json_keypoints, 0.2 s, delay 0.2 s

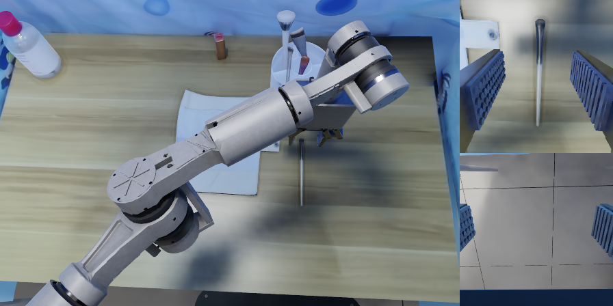R 394 -415 131, -1 2 -100, 100 -3 -1, 81. L 509 -7 82, 2 1 -100, 1 -100 -1, 49. Camera 235 92 768, 33 7 -94, 6 -100 -5
{"right": {"points": [394.6, -417.7, 250.9, 343.2, -413.6, 131.4, 443.8, -416.1, 130.4]}, "left": {"points": [506.6, -8.4, 201.6, 509.5, -41.8, 81.4, 509.1, 27.2, 82.0]}}

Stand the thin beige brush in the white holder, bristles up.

{"right": {"points": [394.8, -417.6, 251.1, 343.4, -413.5, 131.6, 444.0, -416.0, 130.7]}, "left": {"points": [504.4, -10.2, 198.7, 504.9, -44.2, 78.4, 504.4, 25.7, 79.0]}}
